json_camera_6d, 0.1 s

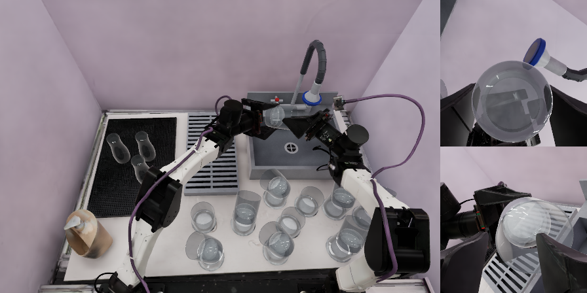R 224 -87 832, -67 -68 30, 56 -19 81, 54. L 182 -104 889, 79 -34 51, -10 -89 -44, 70. Camera 934, 1 -57 -82
{"right": {"position": [0.224, -0.087, 0.832], "rotation": [0.494, -0.708, -0.505, 0.558, -0.188, 0.808], "gripper": 0.054}, "left": {"position": [0.182, -0.104, 0.889], "rotation": [-0.601, -0.297, 0.742, -0.102, -0.892, -0.440], "gripper": 0.070}}

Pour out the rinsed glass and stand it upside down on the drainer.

{"right": {"position": [0.246, -0.053, 0.813], "rotation": [0.511, -0.724, -0.463, 0.540, -0.148, 0.828], "gripper": 0.054}, "left": {"position": [0.182, -0.104, 0.889], "rotation": [-0.601, -0.298, 0.742, -0.102, -0.892, -0.441], "gripper": 0.029}}
